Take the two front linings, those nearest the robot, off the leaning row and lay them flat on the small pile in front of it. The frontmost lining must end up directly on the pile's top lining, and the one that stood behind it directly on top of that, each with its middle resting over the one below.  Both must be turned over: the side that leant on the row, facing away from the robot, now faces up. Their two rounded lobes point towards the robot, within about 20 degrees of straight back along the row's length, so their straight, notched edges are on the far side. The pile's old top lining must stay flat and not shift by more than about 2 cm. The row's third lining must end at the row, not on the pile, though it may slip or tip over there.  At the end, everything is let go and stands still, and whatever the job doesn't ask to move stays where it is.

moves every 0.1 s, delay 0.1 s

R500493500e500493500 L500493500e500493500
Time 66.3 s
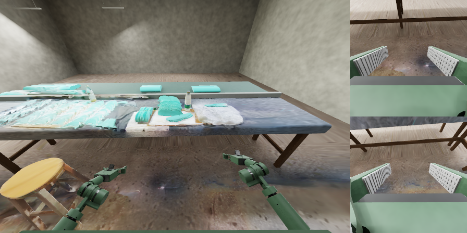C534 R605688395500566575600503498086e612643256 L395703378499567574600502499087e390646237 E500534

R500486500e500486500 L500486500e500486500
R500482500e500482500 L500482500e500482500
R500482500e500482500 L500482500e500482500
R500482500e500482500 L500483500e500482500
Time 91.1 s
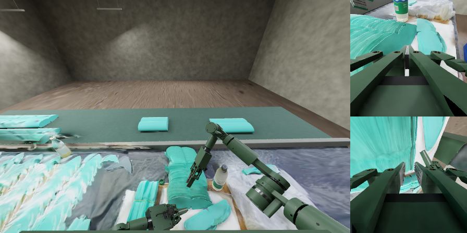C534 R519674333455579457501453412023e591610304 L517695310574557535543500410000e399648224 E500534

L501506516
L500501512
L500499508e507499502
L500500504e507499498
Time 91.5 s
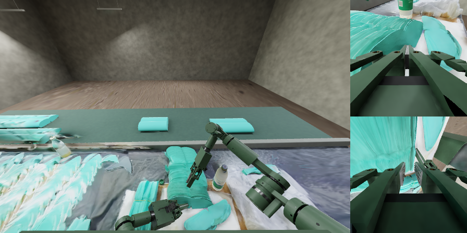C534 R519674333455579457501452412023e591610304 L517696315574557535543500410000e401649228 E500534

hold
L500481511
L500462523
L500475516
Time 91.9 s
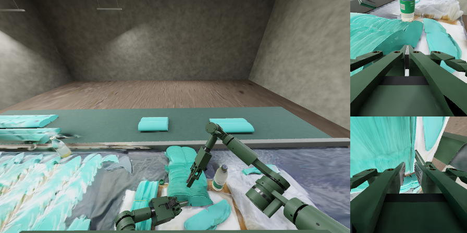C534 R519674333455579457501453412023e591610304 L517688320574557535543500410000e403649230 E500534

L501493505
hold
hold
hold
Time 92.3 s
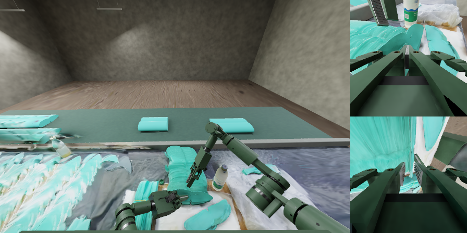C534 R519674333455579457501453412023e591611303 L517687321574557536543500410000e404649233 E500534

R501504496
R501509492501499500500
R501512490
R501513489
R501512490500500500495
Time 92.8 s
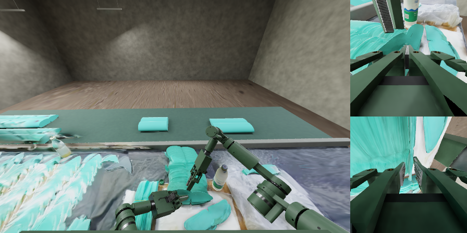C534 R519679328456579458502454411022e592615300 L517687321574557536543500410000e404649233 E500534

R501510491500499500495
R501505495500500499479
R500501499500500499483
R500500500499500500493
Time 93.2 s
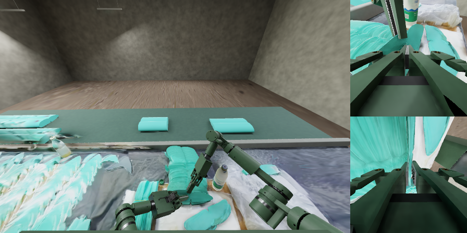C534 R519682327456579457502454411000e593617299 L517687321574557535543500410000e404649233 E500534

hold
hold
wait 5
L495499494
L490498488500499501500
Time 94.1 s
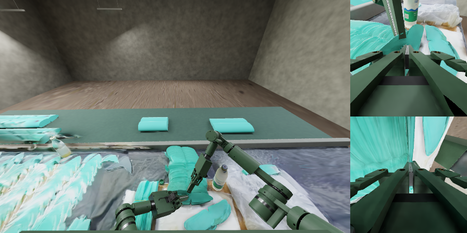C534 R519682327456579457502453412000e593618298 L516687320574557536544500410000e403649231 E500534

R500498498503500500500 L478497482e488498476
R501496496505500500500 L469494480
R502495493506500500500 L461492483
R501494492508500500500 L456492484
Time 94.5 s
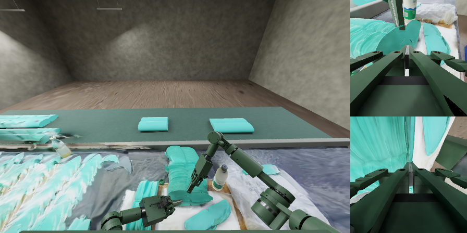C534 R519680325456582463503460409000e596622295 L503684313573557537544500410000e394647222 E500534

R502495491511500500500 L456492485
R504496490513500500500 L455492485
R504497489515499500500 L458493486
R505499489516499500500 L462494487
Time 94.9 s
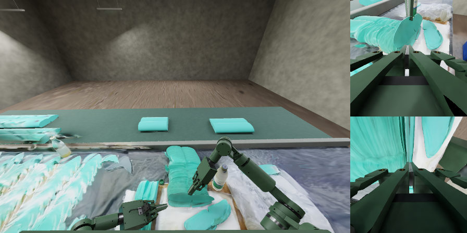C534 R521678321456588480503479402000e603630286 L484680307573557537544500410000e377643216 E500534

R505498489517499500500 L473496491
R506500489518500499500 L483498493
R506499488518499499500 L492498496
R507500487517499500500
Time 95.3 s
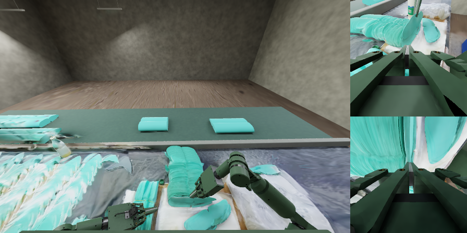C534 R524677317457590507505511401000e612638271 L476679304573558536544500410000e367639212 E500534

R508500488517499500500
R510502486517499499500
R511503485517499500500
R512505484516498501500 Le494498505
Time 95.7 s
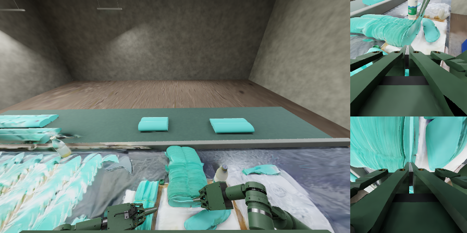C534 R527677313456585529506535406000e623640256 L476679304573558536544500410000e367638212 E500534

R515506484517498501500 Le493498505
R517507483517498500500
R519508481516498500500
R520509481516498501500
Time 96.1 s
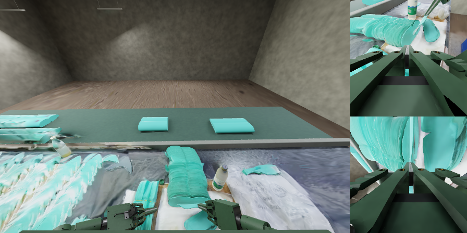C534 R534679307453573550507559420000e639636233 L476679304573558536544500410000e366638213 E500534

R520510482515498501500
R519510482514498500500
R516509485511499500500
R512508488508499500500 Le494498505
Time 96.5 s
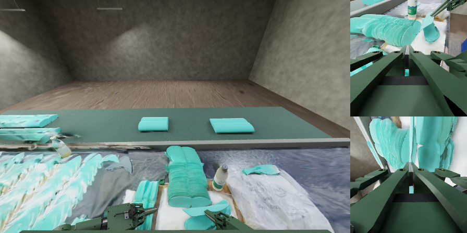C534 R541682300450558564508577437000e652624213 L476679304573558536544500410000e365638214 E500534

R508504492506499500500 Le493498506
R507504495504499500500
R503502497
hold
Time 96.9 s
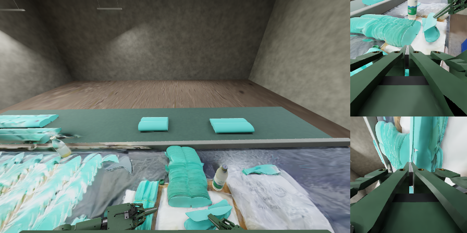C534 R544683299449555567509580441000e654620207 L476679304573558536544500410000e364638214 E500534

hold
hold
hold
hold
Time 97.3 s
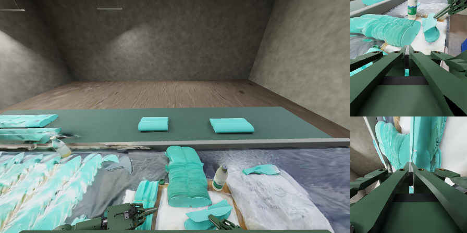C534 R544683298449555567509580441000e654620207 L476679304573558536544500410000e364638214 E500534

hold
R500504498503501501500
R499510497505501501500
R500512496505500500500
R500511496505500500500
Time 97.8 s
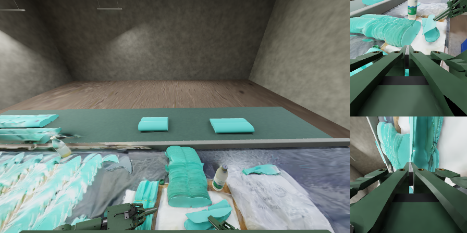C534 R543687297449549571507584446000e652620205 L476679304573558536544500410000e364638215 E500534

R500506497
hold
hold
hold
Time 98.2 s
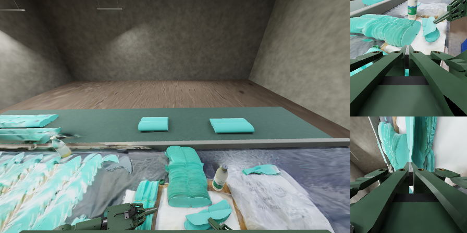C534 R543688297449548571507585447000e652620205 L476679304573558536544500410000e364638215 E500534

R500500500500500501514
R500500500500500500513
R500500501500500500512
hold
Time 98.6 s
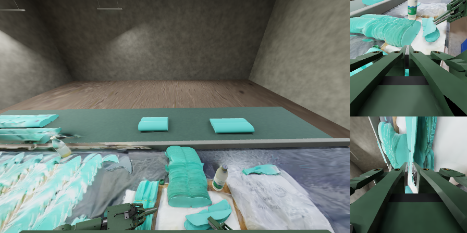C534 R543688297449548571506585447011e652620205 L476679304573558536544500410000e364638215 E500534

hold
hold
hold
R502496481
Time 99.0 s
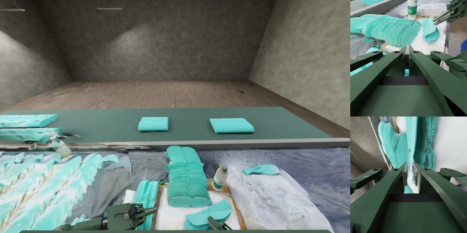C534 R543688297449548571506585447011e653619204 L476679304573558536544500410000e364638214 E500534

R505492462
R503486469500499499507
R501480483500500499507
R501473492500500500521
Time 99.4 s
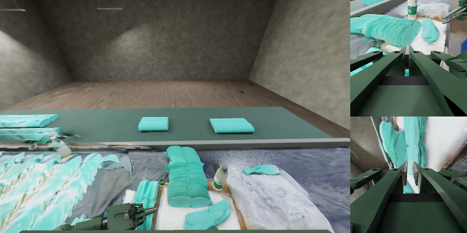C534 R545682285450548572507585448016e656613201 L476679304573558536544500410000e364638215 E500534

R500468497499500501518
R500475499499500500523
R500484499500500500514
R500493500500500500509
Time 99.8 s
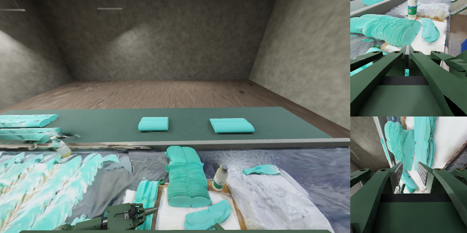C534 R545671284449548571506585447041e657609198 L476679304573558536544500410000e364638215 E500534

hold
hold
hold
R497500504497500500500 L503500500
R494501508493501500500 L505501500
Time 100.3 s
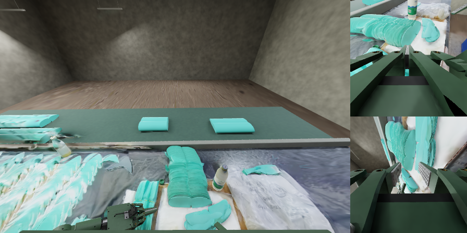C534 R544672285449550570507583445042e655611198 L476679304573558536544500410000e365638215 E500534

R488502515488502500495 L508501500
R483503520484502500495 L510501500
R480502522482502502491 L513501500
R477500525481502502494 L515502500e511505504
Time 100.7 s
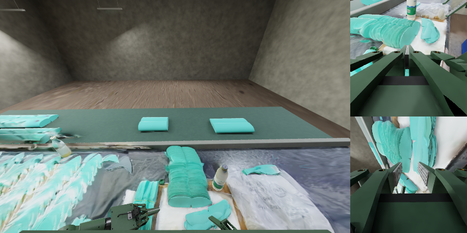C534 R539675292452566558506568427036e643624205 L481680304573558536544500410000e369640215 E500534

R477498527481502501492 L518502500e513506504
R478496529482502501495 L520502500
R480497528482502501494 L521502500
R482496529482501501500 L522502500
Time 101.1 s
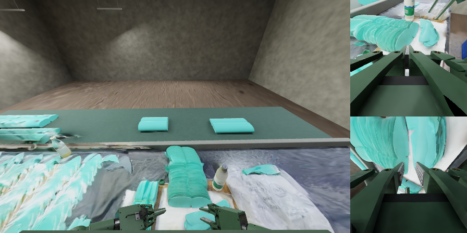C534 R530677304454583532503538407026e620642235 L490681304573558536544500410000e377643216 E500534

R484497528481501500495 L523503500
R486497527481501500500 L523503500
R487495527481501501500 L523502499
R489497525480501500500 L523502499e529502493
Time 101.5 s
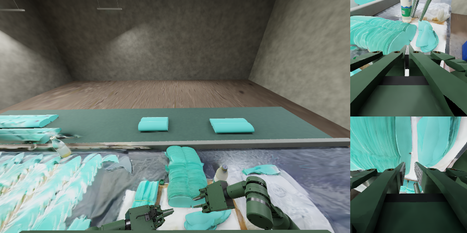C534 R525676313455589509502511401022e605642260 L499683303573558536544500410000e386645216 E500534

R491495526481501500500 L521502500e529501492
R492495525481500500500 L520502500500501499500
R493495524480500500500 L517502500
R494496525480500500500 L515502500e522498493
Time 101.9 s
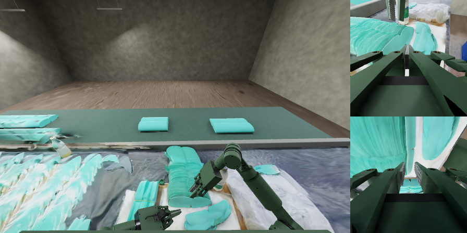C534 R522676323455588481501480402022e595632282 L508684303574557536543500410000e396646214 E500534

R494495523482500500500 L513501500e523497490
R495497520483501500500 L510501499
R496496515489500500500 L507501500
R497496510493500500500 L505500500
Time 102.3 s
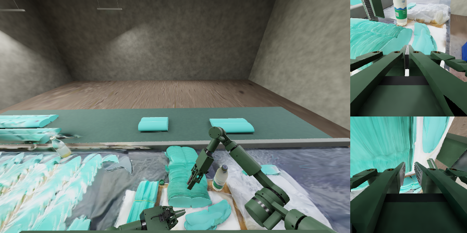C534 R519675332456580461501457410022e589617298 L512685303574557536543500410000e402646213 E500534

R499498506496500500500 L503500500e508498495
R499498502 Le506498495
hold
hold
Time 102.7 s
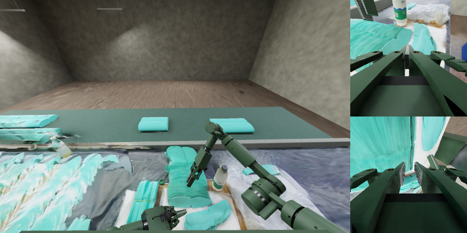C534 R519674333456579458501453412022e587612302 L513685303574557536543500410000e405646212 E500534

hold
L503506505
L506513510
L509521516
L511527521e512503517
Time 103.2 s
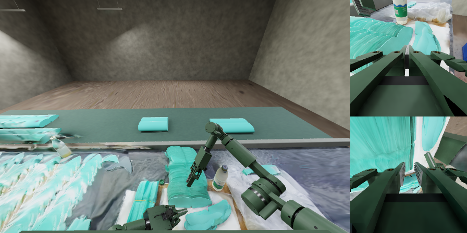C534 R519674333455579458501453412022e587612302 L516691307574557535543500410000e406646216 E500534

L507518519e510502515
L503507516
L501503512
L500500508
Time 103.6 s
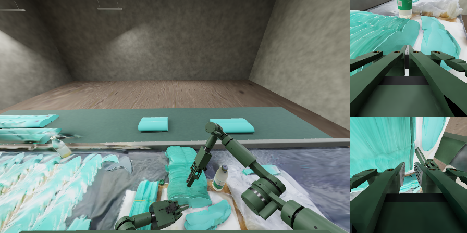C534 R519674333455579458501453412022e587612302 L518696314574557535543500410000e408647222 E500534

L500499504
hold
L500481512
L500463523
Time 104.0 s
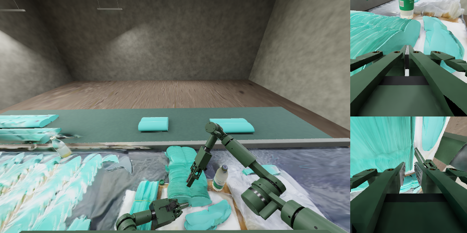C534 R519674333455579458501453412022e587612302 L517694317574558535543500410000e409648224 E500534

L501475516
L500493505
hold
hold
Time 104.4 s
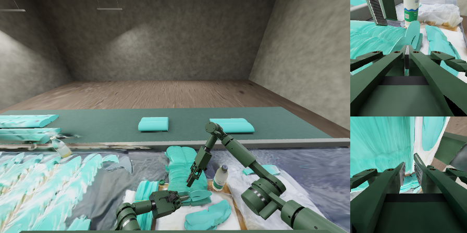C534 R519674333455579458501453412022e587612301 L518687321574557536543500410000e410648228 E500534

hold
R500504497
R500509494
R500511492
R500512491
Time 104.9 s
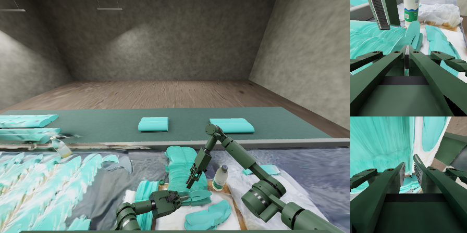C534 R518677331455579458502454411022e587615300 L518687321574557536543500410000e410648228 E500534

R500512491500500500495
R501512491500500500495
R501511492
R500510493
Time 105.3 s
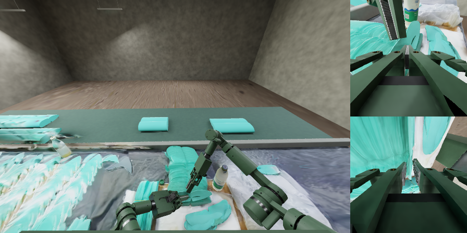C534 R519682327455579458502454411017e588619297 L518687321574557536543500410000e410648228 E500534

R500505496499501500483
R500501499499501500483
R500500500500500500493
hold
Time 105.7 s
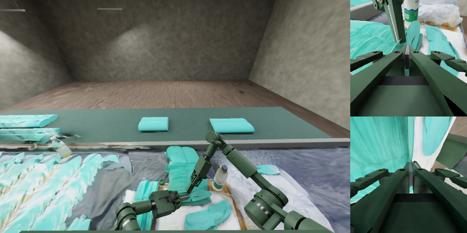C534 R519684326455579458501453412000e588620295 L518687321574557536543500410000e410648228 E500534

hold
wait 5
L496499494
L491498487
R500498498502500500500 L478496482
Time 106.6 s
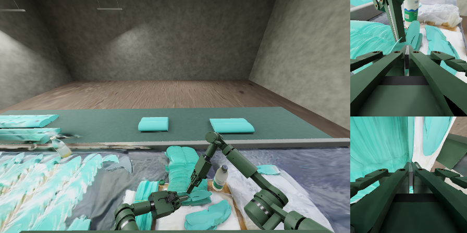C534 R519684326455579458501453412000e589621294 L516686319574557536543500410000e407648225 E500534

R501495496504500500500 L468494480500499500500
R501494493507500500500 L461494482
R501493492509500500500 L456493484
R502493491511500501500 L455492485
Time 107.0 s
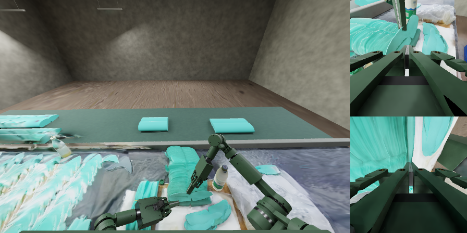C534 R519680324455583468502465406000e592628287 L496682310574557537544500410000e393646215 E500534

R504495491513500502500 L455492485
R506498490515500502500 L459493486
R507498489516500503500 L463493487
R507498488516499504500 L473495491
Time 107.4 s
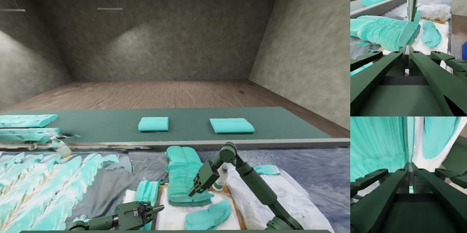C534 R522679320451586489503489401000e599638273 L480679305574557537544500410000e378642210 E500534

R507499489517499503500 L483498493
R508500488517499503500 L491499497500500500540
R509500487517498503500 L498500499500500500540e492498504
R510501487517499503500 L500500499500500500533e494499505
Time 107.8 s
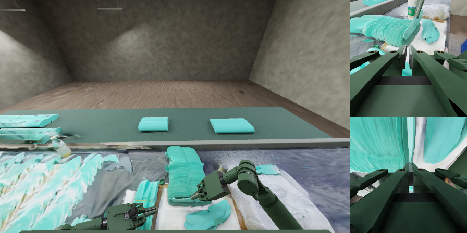C534 R525678316447584509505514401000e608643256 L476679304574557537545500410026e373639208 E500534

R510502486517499503500 L500500499500501501513
R513503485517498502500
R514503484516498502500
R515505483516498502500
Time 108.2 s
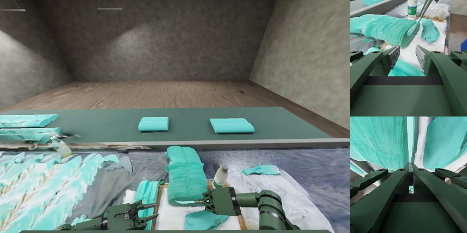C534 R530678311442574533506544410000e623642227 L476679304573557536544500410038e371639209 E500534

R516507483516498501500
R518509481516498501500
R519508482517497501500
R519510482515497500500
